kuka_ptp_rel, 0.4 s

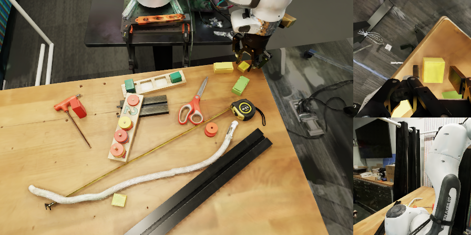R joints 19 24 22 -139 -28 159 107, 342 335 21, 0 0 -100, 68 73 0, 43. Camera 864 103 642, -45 0 -89, -2 100 1

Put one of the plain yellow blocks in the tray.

PTP_REL {A1 -0.01, A2 0.13, A3 0.02, A4 0.10, A5 -0.01, A6 -0.08, A7 -0.08}
GRIP(2.7)
